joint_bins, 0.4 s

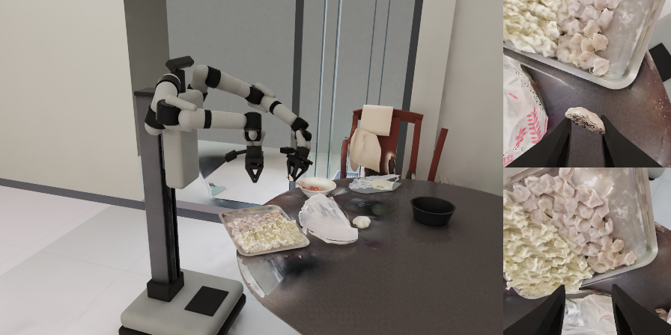R joints -66 56 -59 -101 -40 -71 -58, 387 -172 202, 2 4 -100, -30 95 4, 39. L joints -63 29 -67 -69 15 -13 -68, 485 20 144, -20 -52 -83, -86 50 -11, 25. Camera 906 -1659 820, -32 88 -34, 94 34 0

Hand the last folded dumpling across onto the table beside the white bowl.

127 132 125 123 129 130 127 114 118 111 125 145 91 118 114 66
